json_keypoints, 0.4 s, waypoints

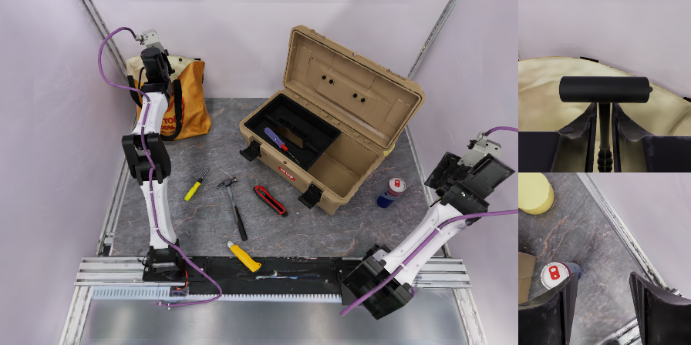R 199 -476 250, 69 -42 -59, -52 -86 -1, 56. L 699 404 244, 94 29 -15, 30 -95 6, 12. Camera -166 9 954, 49 3 -87, 1 -100 -3
{"right": {"points": [115.8, -425.9, 320.6, 218.5, -443.4, 250.1, 179.2, -508.1, 249.5]}, "left": {"points": [585.3, 368.6, 261.9, 703.5, 388.6, 245.0, 693.9, 418.7, 243.1]}}

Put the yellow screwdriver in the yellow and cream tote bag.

{"right": {"points": [115.9, -426.0, 320.6, 218.9, -443.0, 250.2, 179.2, -508.7, 249.7]}, "left": {"points": [583.9, 367.6, 266.0, 705.6, 377.0, 250.8, 689.3, 428.3, 247.8]}}
